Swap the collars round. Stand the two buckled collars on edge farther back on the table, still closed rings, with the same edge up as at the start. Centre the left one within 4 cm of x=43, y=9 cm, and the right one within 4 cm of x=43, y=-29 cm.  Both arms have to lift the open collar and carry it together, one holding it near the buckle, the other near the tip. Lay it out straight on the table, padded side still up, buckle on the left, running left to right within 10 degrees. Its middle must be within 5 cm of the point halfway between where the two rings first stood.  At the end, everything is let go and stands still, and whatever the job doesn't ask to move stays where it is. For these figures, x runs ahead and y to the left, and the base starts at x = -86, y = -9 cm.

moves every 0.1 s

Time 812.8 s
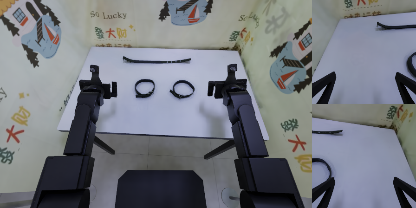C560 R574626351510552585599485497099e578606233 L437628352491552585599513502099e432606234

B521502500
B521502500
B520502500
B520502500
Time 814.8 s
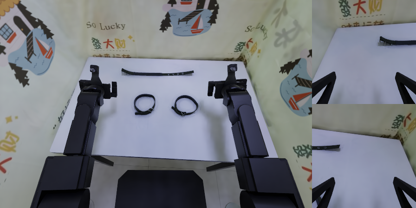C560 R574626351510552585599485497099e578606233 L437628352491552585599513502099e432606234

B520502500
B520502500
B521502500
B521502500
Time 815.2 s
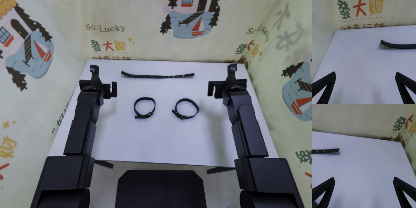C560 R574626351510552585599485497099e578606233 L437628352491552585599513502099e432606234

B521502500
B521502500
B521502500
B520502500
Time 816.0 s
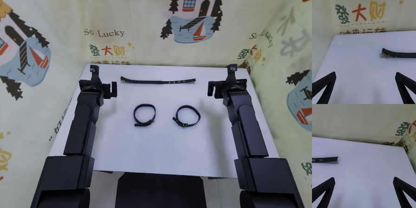C560 R574626351510552585599485497099e578606233 L437628352491552585599513502099e432606234

B521502500
B521502500
B521502500
B520502500
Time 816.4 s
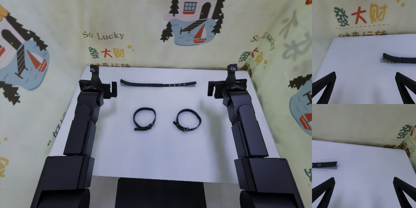C560 R574626351510552585599485497099e578606233 L437628352491552585599513502099e432606234

B520502500
B520502500
B520502500
B521502500
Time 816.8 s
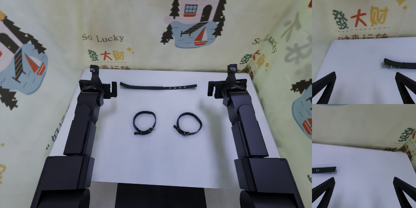C560 R574626351510552585599485497099e578606233 L437628352491552585599513502099e432606234

B521502500
B521502500
B521502500
B521502500
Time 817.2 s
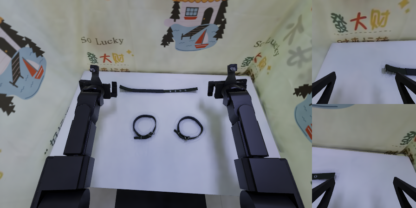C560 R574626351510552585599485497099e578606233 L437628352491552585599513502099e432606234

B520502500
B520502500
B520502500
B520502500
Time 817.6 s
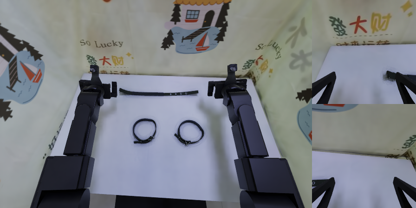C560 R574626351510552585599485497099e578606233 L437628352491552585599513502099e432606234

B521502500
B521502500
B521502500
B521502500
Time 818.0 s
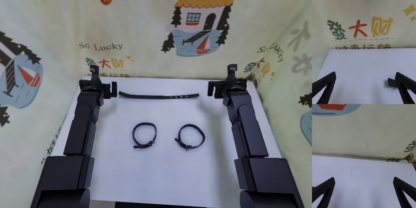C560 R574626351510552585599485497099e578606233 L437628352491552585599513502099e432606234

B520502500
B520502500
B520502500
B520502500
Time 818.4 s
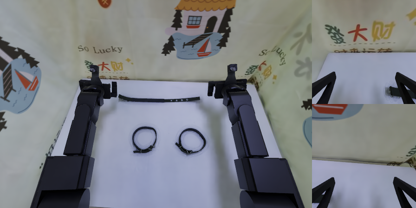C560 R574626351510552585599485497099e578606233 L437628352491552585599513502099e432606234

B521502500
B521502500
B516501500
B511501500
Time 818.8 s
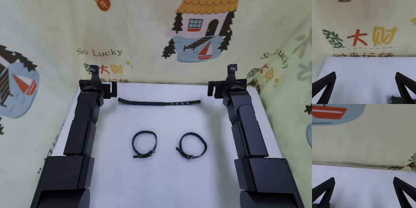C560 R574626351510552585599485497099e578606233 L437628352491552585599513502099e432606234

B506501500
hold
hold
hold
hold
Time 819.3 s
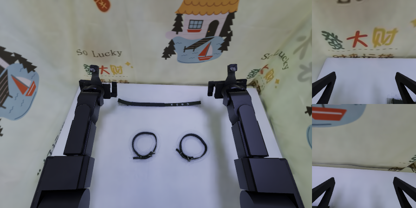C560 R574626351510552585599485497099e578606233 L437628352491552585599513502099e432606234

R493502490497500501460 L506502490497500499460
R486504480495500501460 L511505481495501499460
R474507466493500502460 L520506468493502499460
R463512457490499504473 L527509459490502498473
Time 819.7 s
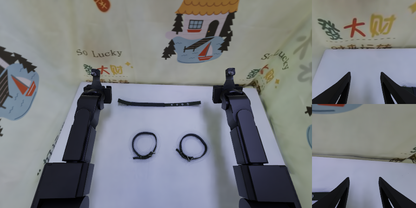C560 R569629343511560579599486497045e575607228 L440631344492560579599513501045e433606229

R456512452489499505489 L535508455489502497489
R459509452489500504500 L536506455490502497500
R458508452490499504500 L535506455490503496500
R458509451489499504500 L533508454489503496500
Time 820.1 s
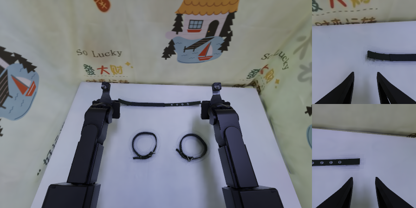C560 R556634327508571570600490499037e568608217 L450635328495572569600510497038e438607219

R459510450488500504500 L533507454489502497500
R459509451489500505500e484496470 L534506454489502497500
R458508451489500505500e488495472 L536507454489502496500
R460510450489498504500 L533507454489502497500
